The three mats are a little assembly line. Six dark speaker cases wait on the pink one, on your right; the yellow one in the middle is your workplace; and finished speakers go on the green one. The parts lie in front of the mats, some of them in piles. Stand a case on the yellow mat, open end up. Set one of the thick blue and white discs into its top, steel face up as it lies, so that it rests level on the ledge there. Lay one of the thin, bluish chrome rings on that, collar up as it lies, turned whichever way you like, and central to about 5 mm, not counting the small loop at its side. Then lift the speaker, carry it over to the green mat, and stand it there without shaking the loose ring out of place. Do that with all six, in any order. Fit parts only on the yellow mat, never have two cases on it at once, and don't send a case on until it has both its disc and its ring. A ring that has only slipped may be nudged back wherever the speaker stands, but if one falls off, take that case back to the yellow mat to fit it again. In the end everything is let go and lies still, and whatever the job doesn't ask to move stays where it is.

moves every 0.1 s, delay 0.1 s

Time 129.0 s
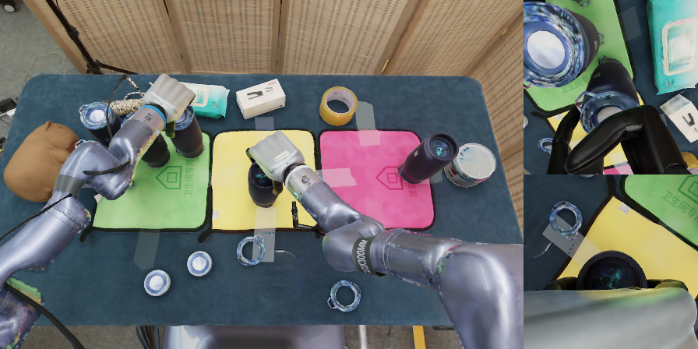C570 R503671317479597486442499582077e556573255 L453670352513599496536499593078e416608252

R500502499 L501502499
R500495498 L500496499
R500487498 L500488499
R500479498 L500477500500501500500
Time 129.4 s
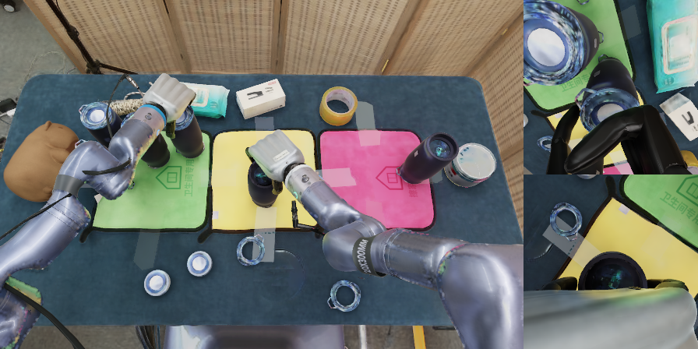C570 R503670317479597486443499582077e556571254 L453669352513599495535500594079e416607252

R500476496499501501500 L501473499499502500500
R496484483498501502500 L507479490499504500500
R494491471498502502500 L513488481499506499500
R492499464497502502500 L516498475498507498500
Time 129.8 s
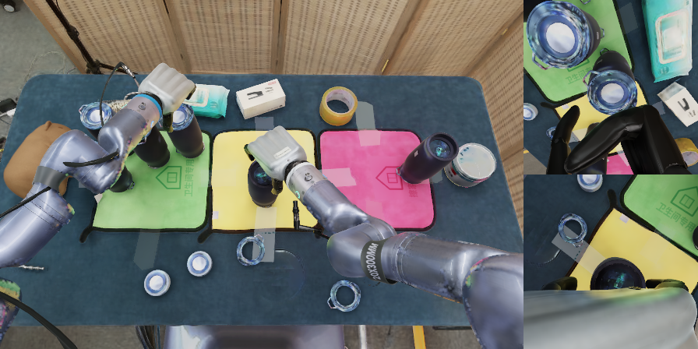C570 R502663310476596484444500583077e556564252 L457660348514599494541500591079e411601252

R493501466498503503500 L514501474498507499500
R493503467499502503500 L515503473498507499500
R494512470498502503500 L511508471498507498500
R494521473498502503500 L507514468498508498500
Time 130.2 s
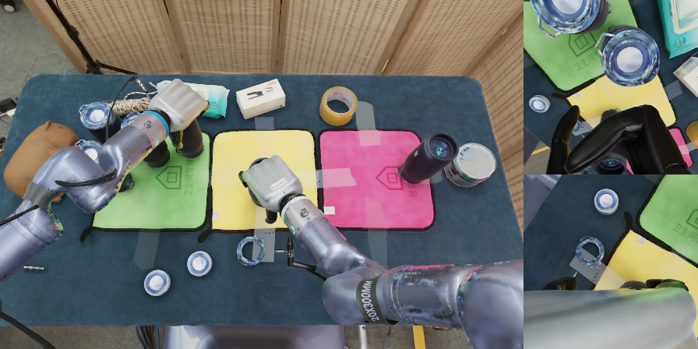C570 R499663298472594483446500584077e553563251 L463660339516598490550501587079e406601249

R495526474498503503500 L505517467498508499500
R497517483 L503510480499505499500
R498520489498501501505 L500511481499505499500
R498528491498502502505 L500515475498506499500e486499489
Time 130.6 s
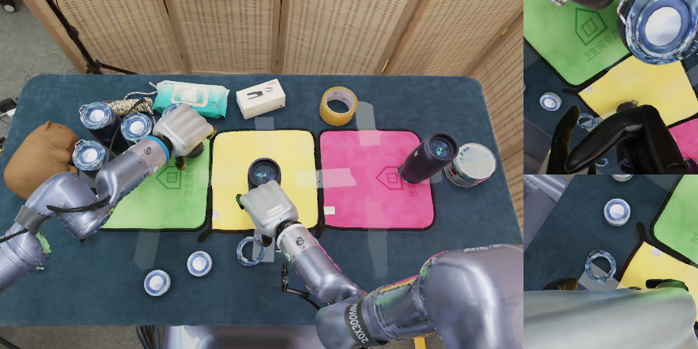C570 R497672290468593482449499586078e551573255 L465665328517598487559501581079e400604244

R498536485497502503500 L500520469497507499500
R499523490 L499512481499505499500
R500523493499501502500 L499513481499505499496
R498530494499502502500 L499517475499507499500
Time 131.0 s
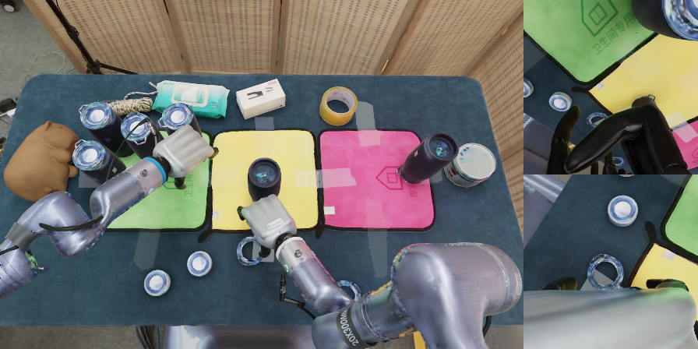C570 R497682286465592480451500587078e550583256 L465671319517597483565502576079e395604240

R500538489497502502500 L499522469497508498500
R499523492498501502500 L498514481498505499500
R500519495499501501500 L498513481499505499500
R498522496499501502500 L499517474499507498500
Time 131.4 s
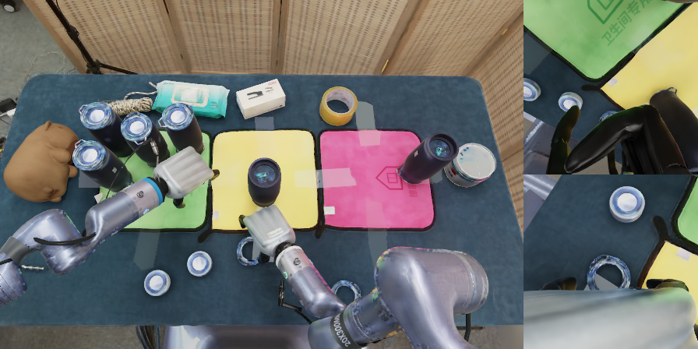C570 R496693284462590479453501588079e550595256 L465677310517596480572502570079e392603237

R499527492498501502500 L497523468497508498500
R500521493 L497521470498508498500
R500514495499501501500 L497520471498508499500
R499511497 L497521470498508499500
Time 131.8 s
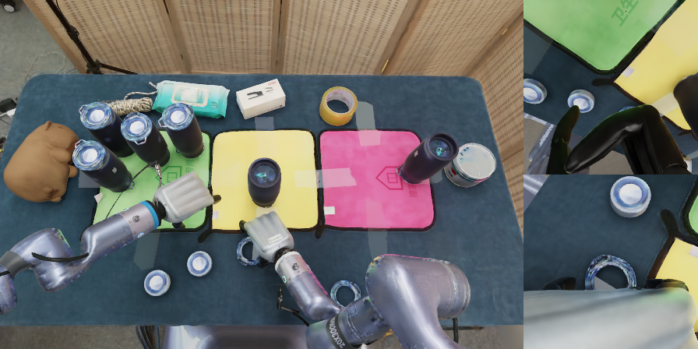C570 R496702282460589479454501589079e550603255 L464686296518595474580501560079e390600235

R500507497 L496522471498508499500
R500503498 L497521471498508498500
L497520473498508499500
L499513482499505499500
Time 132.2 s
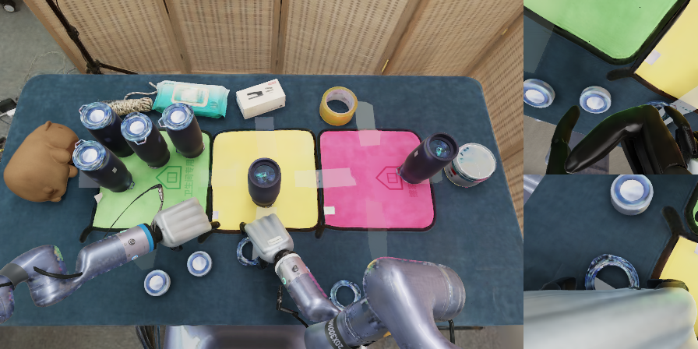C570 R496704281459589479455501589079e550605254 L463694286517594470585501552079e390600235

L500510486499504499500
L500510486499504499500
L499511485499504500500
L500509488499503499500
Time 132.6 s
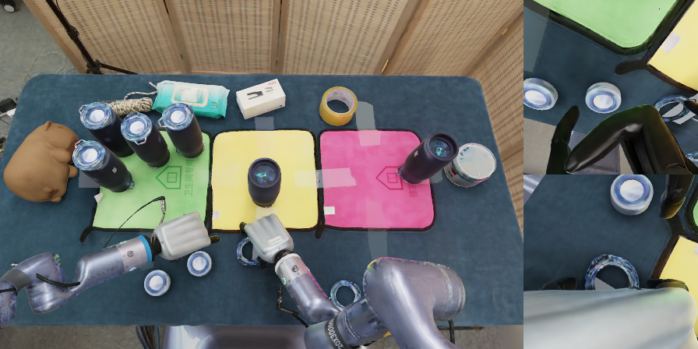C570 R496704281459589479455501589079e550605254 L463698280516594468589501546079e390601235

L499508490499503499500
L499506493
L500505494
L501505493499502500500
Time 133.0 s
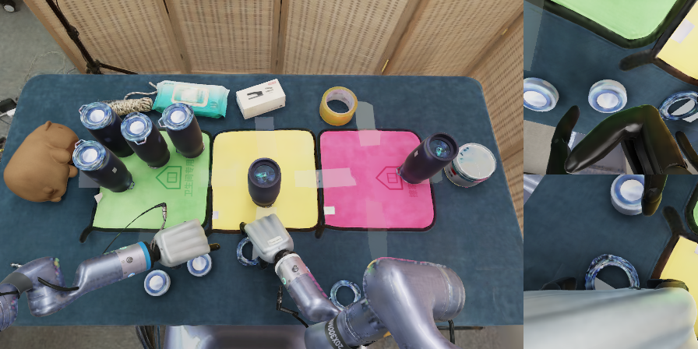C570 R496704281459589478455501589079e550605254 L463700277516593467590500544079e390602235

L500505492
L500505493500502500500
L500504495
L499503497
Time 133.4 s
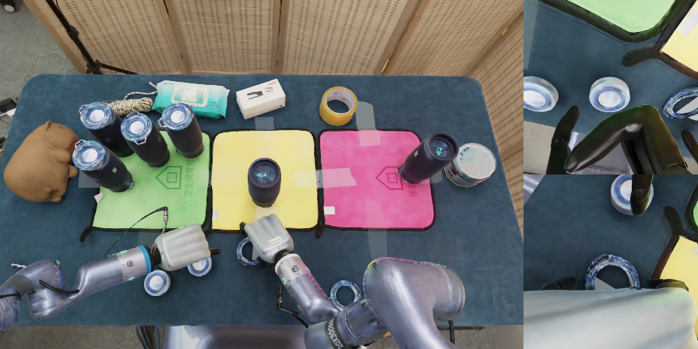C570 R496704281459589478455501589079e550606254 L463701275516593467591500542079e390603235

L499502498
L500502498
L500501498
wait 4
R499504499 L501506499
R498509499 L501512499
R499510498 L501513499
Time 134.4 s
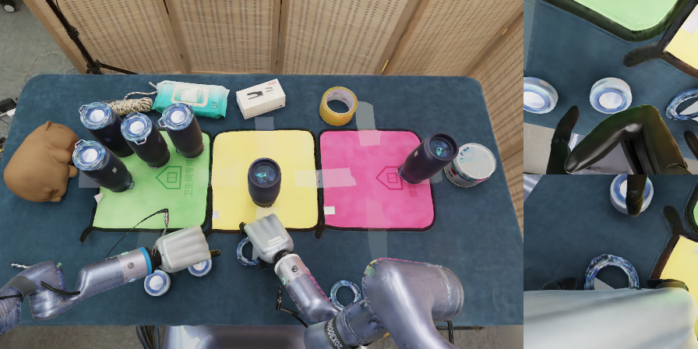C570 R496705281459589479455501589079e550606254 L463703274515593467591500541079e391604235

R500509499 L501512500
R500507500 L501508500500500499485
R500505500 L501505500500500499485
R500503499 L501502500500500500477
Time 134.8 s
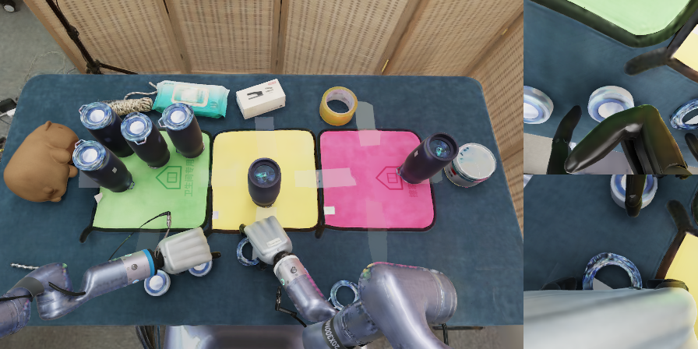C570 R495708281459589478455501589079e549609253 L463708274515593467591500541070e392608235

R500502500 L501500500499500500483
R500502500 L500500501500500500488
L500500501500500500488
R500501499 L500493501500500500488
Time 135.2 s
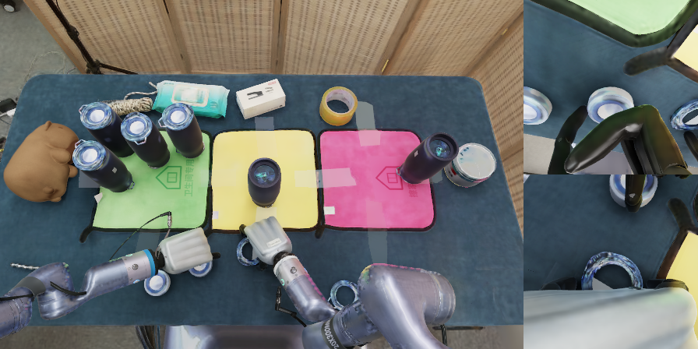C570 R495709281459589478455501589079e549610253 L463708274516593466591500541058e392608235

R500501500 L500487501
L505477506
L508471511
L513469516
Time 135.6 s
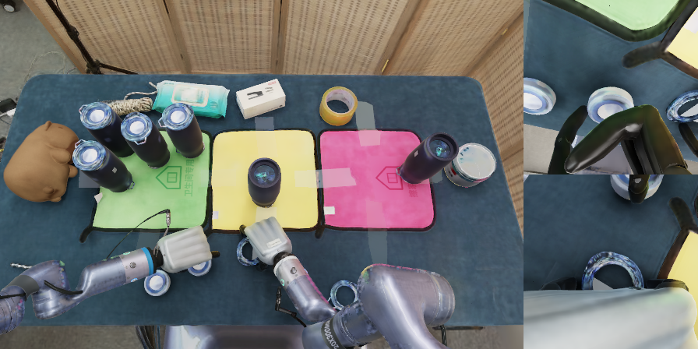C570 R495710281459589478455501589079e549611253 L464702274515593466591500541058e391604236

L515471519
L516473518
L516473518
L516473519
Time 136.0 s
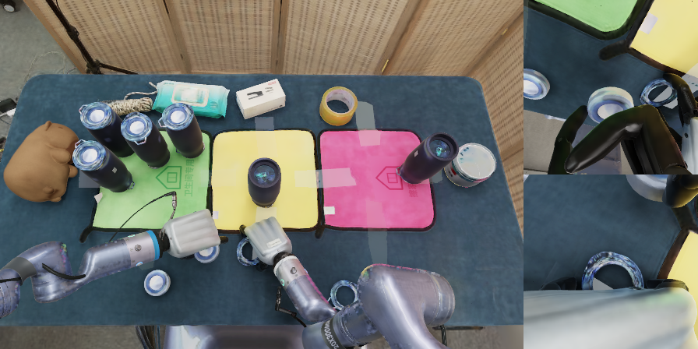C570 R495710281459589478455501589079e549611253 L469691281516593466591500542058e393596240

L517473520
L517473520
L518472520
L517473519
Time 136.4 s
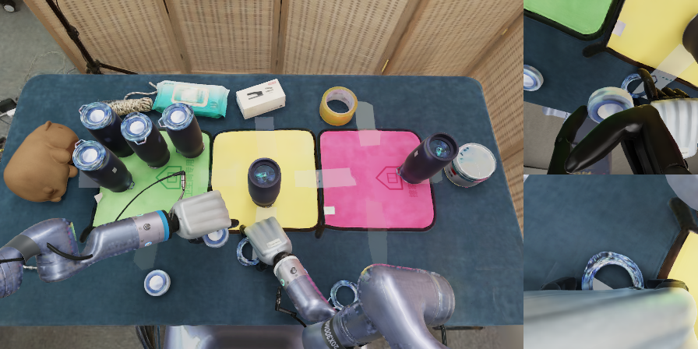C570 R495710281459589478455501589079e549611253 L477679289516592465591500542058e399586246

L516474520
L516475521
L517475521
L518475521
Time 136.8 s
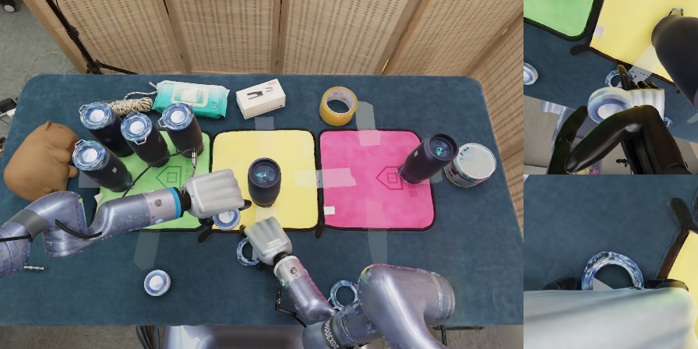C570 R495710281459589478455501589079e549611253 L484669297516592465591500542058e407578250

L519475522
L519476522
L521481523
L521486524
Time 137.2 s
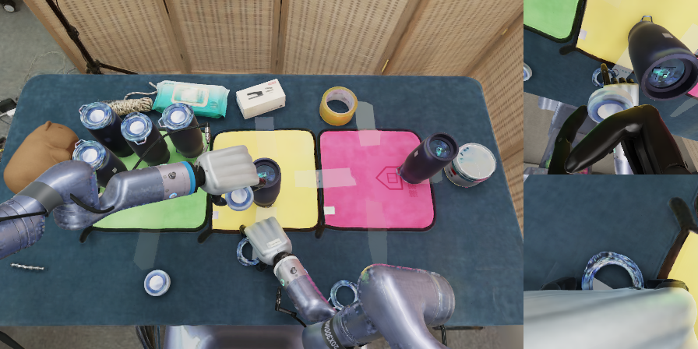C570 R495710281459589478455501589079e549611253 L490661304516592465591500542058e415573254

L521490520
L513494511
L511500509
L510504510
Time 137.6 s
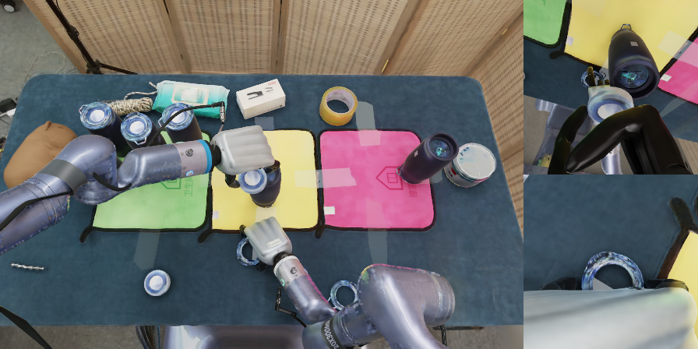C570 R495710281459589478455501589079e549611253 L497658312516593466591500542058e424572256

L511504510
L510503508
L508502506
L506502503
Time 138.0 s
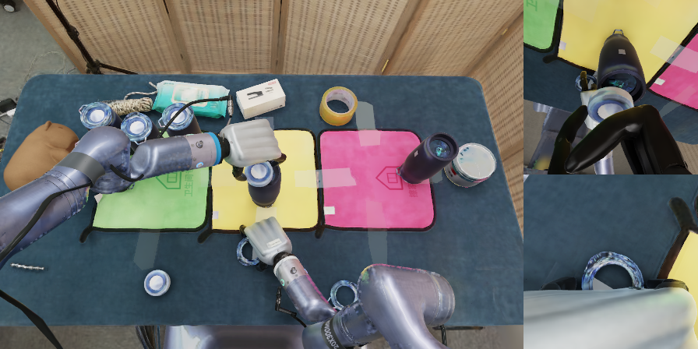C570 R495710281459589478455501589079e549611253 L500659316516593466591500542058e429574258

L505502503
L505502504
L506502504
L506503504
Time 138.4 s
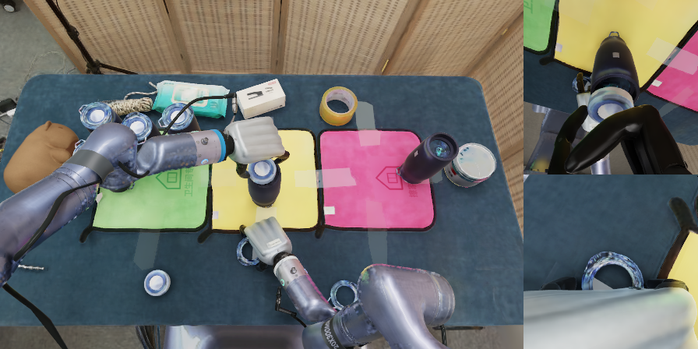C570 R495710281459589478455501589079e549611253 L502660317516593466591500542058e431576259

L504502502
hold
hold
hold
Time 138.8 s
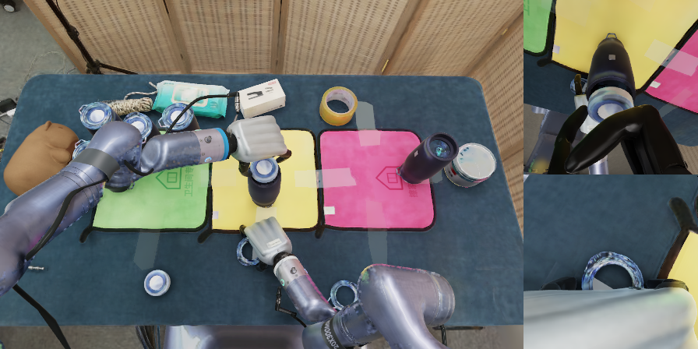C570 R495710281459589478455501589079e549611253 L503661318516593466591500541058e433578259

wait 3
L500504500
R500499500 L499509500
R500499500499500501489 L499510500
R500499500499500501489 L500507500
R500500501500500500494 L500504500
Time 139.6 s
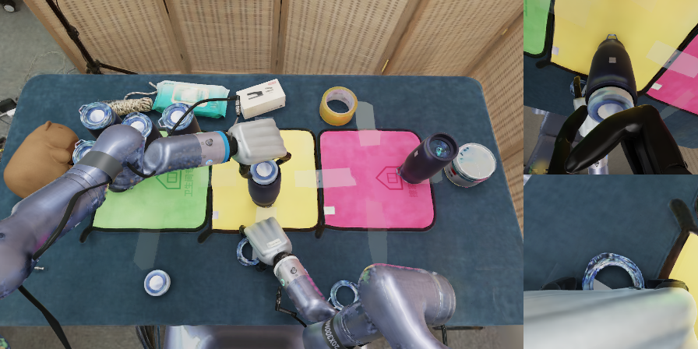C570 R495709281459588478455501589077e550610253 L503664318515593466591500541058e433580259

R500501500 L500504500
R500501500500500500494 L500503500
R500501500500500500495 L500502500
R500501500500500500493 L500501501500500500526
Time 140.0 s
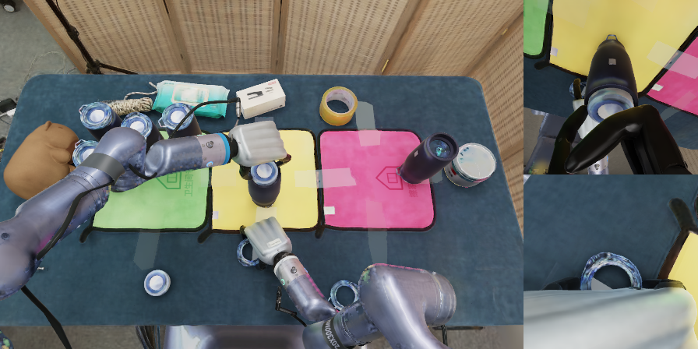C570 R495710281459588478455501589069e550611253 L503665318515593466591500541058e433581259

R500501500500500500493 L500500501500500500526
R500501500500500500494 L500500500500500500513
R500501500500500500504 L500500500500500500505
R500494500 L500494500
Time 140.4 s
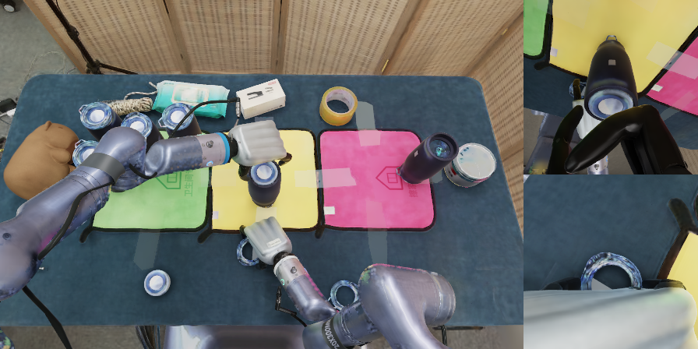C570 R495710281459588478455501589068e550610253 L503665318515593466591500541070e433581259

R500487500 L500488500501500500500
R505476504500499500500 L489486498503501501500
R510469508 L480487495504501501500
R515467511501498500500 L471490494503500501509
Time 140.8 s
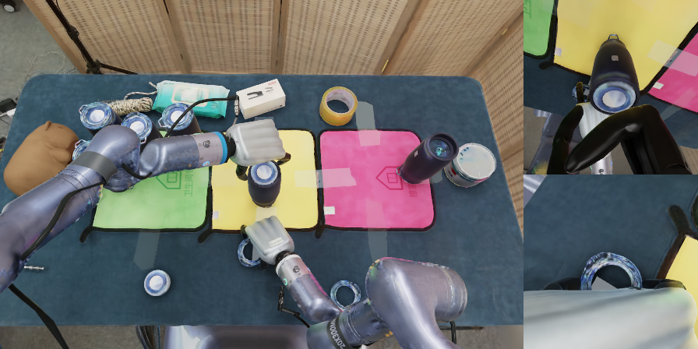C570 R497704281459588477454502589068e552605254 L500662317514594468592500539070e430577259

R517469512 L468493493503500501509
R518472512501498500500 L469495493503500502506
R518472511500498500500 L468496492503500502512
R519471510500497500500 L466495492504501501512
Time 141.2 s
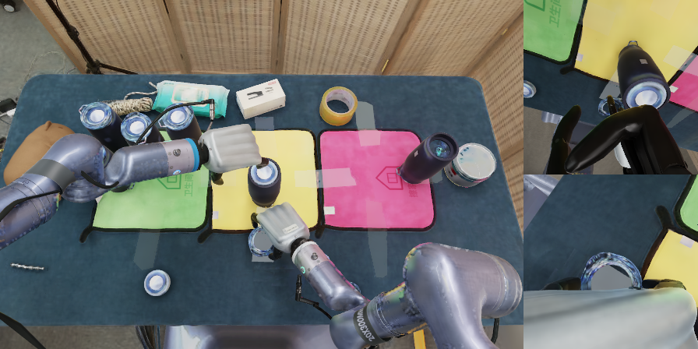C570 R504692285460588476452502588068e559591256 L488659314511596473592500538077e419572255

R519472511 L466496491504500501507
R519472511501498500500 L471496492503500501506
R520472511 L476496493502500501506
R520472512501498500500 L478497495503500501500
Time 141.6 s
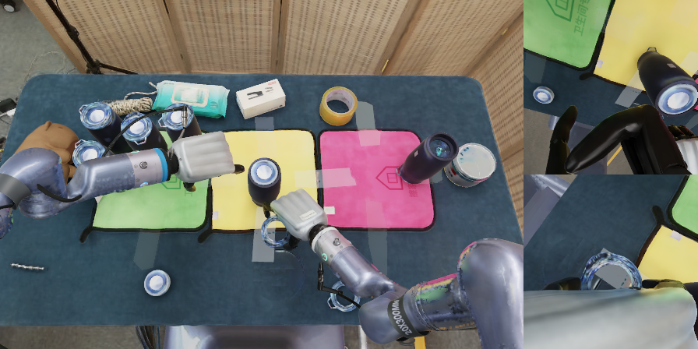C570 R512680289460588475449501586068e567578254 L476658310509597478593500537085e410570250

R520473513500497500500 L484498495
R520473514 L488498496501500500500e496495496
R520474515501498499500 L491498498e498495497
R517476519501497499500 L495499499
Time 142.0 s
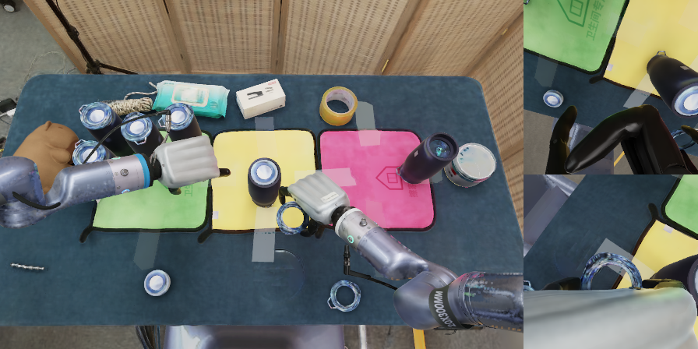C570 R520668295460588473446502584068e575567248 L469658309508598481593500536086e406568248

R515479522
R513482521501498499500
R507490511
R503496512
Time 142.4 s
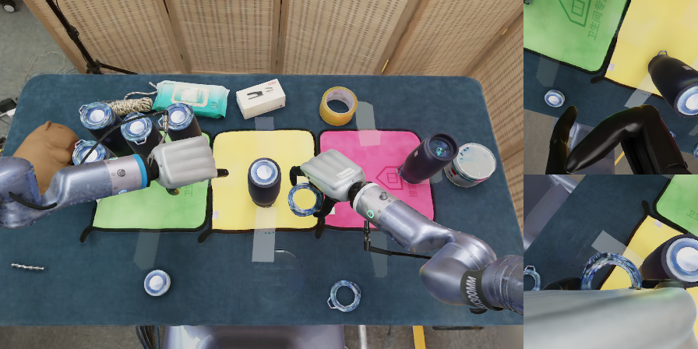C570 R525662302461588473445502583068e579562244 L469657309508598480593500536086e406568247

R499498514500498500500
R500498515
R501500510
R500500508
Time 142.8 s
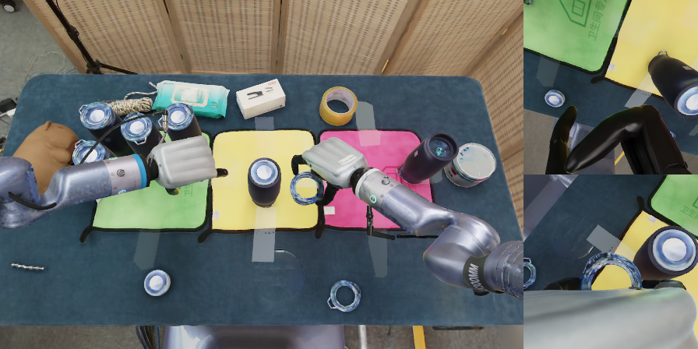C570 R526661307462588472444501583068e580563244 L469657309508598480593500537086e405568247

R499499506
R499499505
R499500506
R498500507
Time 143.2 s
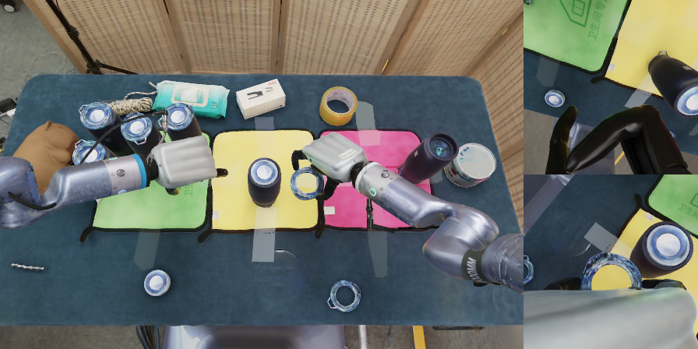C570 R526661310462588472444502583068e579564245 L469657309508598480593500537086e405568247

R498500507500499500500
R499499504
hold
hold
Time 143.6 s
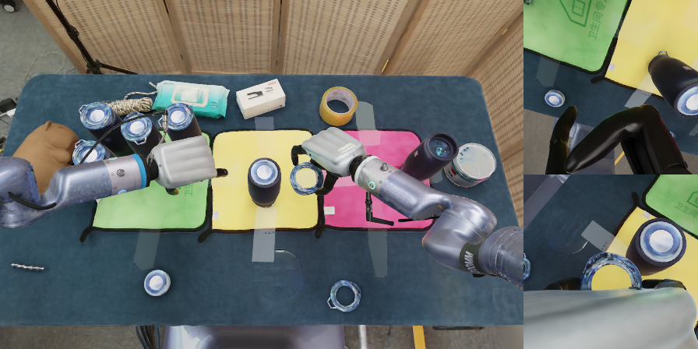C570 R526661312462588472443502582068e579565246 L469657309508598480593500537086e405568247

hold
hold
R492500502
R486501503
R473502506500499499500
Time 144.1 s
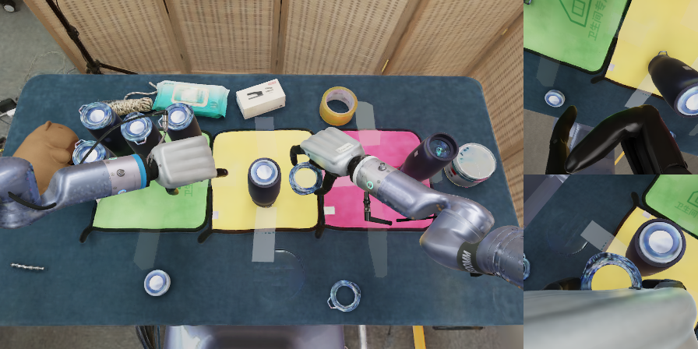C570 R524661312463588472443502582068e578566246 L469657309508598480593500537086e405568247

R466503509
R473501506
R475501506
R471503509500501499500
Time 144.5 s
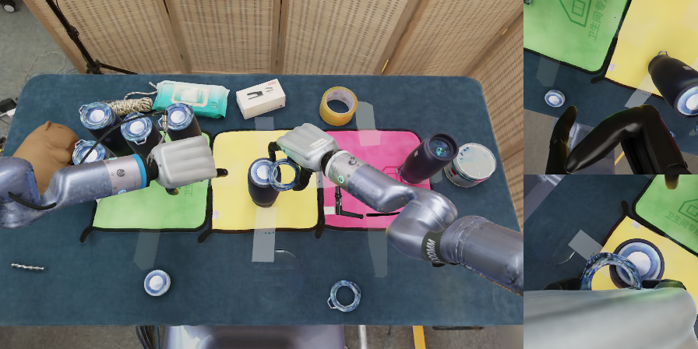C570 R514662315464589472442502582068e571567250 L469657309508598480593500537086e405568247

R475502505
R484501502
R489502504
R491506502
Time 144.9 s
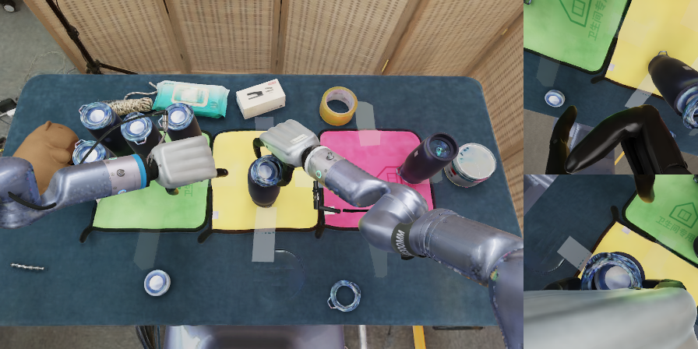C570 R505663318464589472443503582068e563568252 L469657309508598480593500537086e405568247

R497510500
R501510500
R500506501
R500503501500500499523
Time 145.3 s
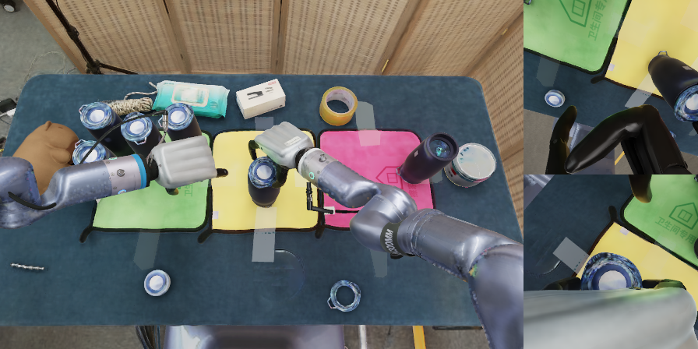C570 R504666318464589472443503582068e562570253 L469657309508598480593500537086e405568247

R501501500500500499523
R501501500500500500510
hold
R500493500
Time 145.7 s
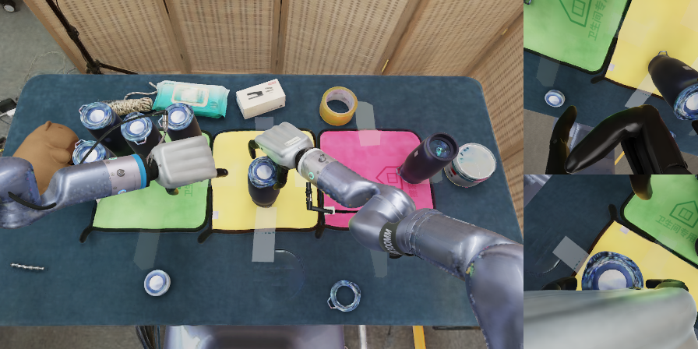C570 R504666318465589472443503582077e561570253 L469657309508598480593500537086e406568247

R499486500
R509486503501501498500 L507500502501501500500
R519490504501503497500 L514501504
R530495505501504497500 L525502506501501501500
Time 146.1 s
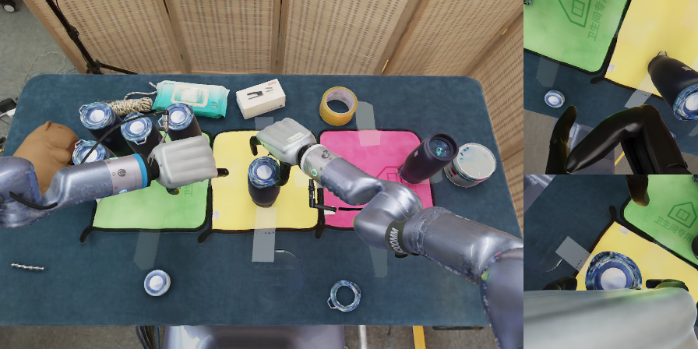C570 R506662318465590473444504583077e563567252 L470658309507598481593500536086e406568248

R534497505502504498500 L532502508502501501500
R531499505502504498500 L530501507
R531499505501504497500 L530502507502501500500
R532499505501504497500 L533503509
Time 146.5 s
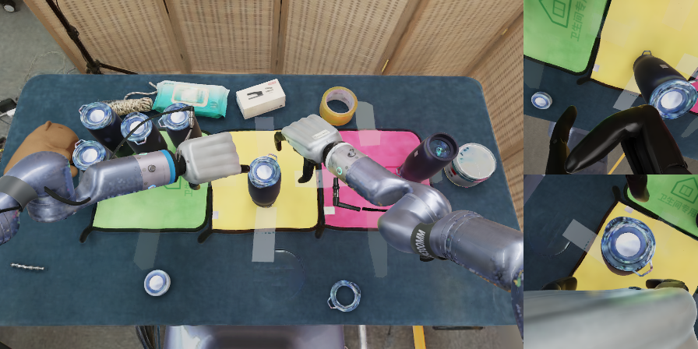C570 R518661320467591476448504586077e567565250 L481658312506598483594500535086e412570252

R536500505502504497500 L538503508502501500500
R523501503501503498500 L525502505
R524500504501503498500 L521502504
R530500505502503498500 L523503507501501501500
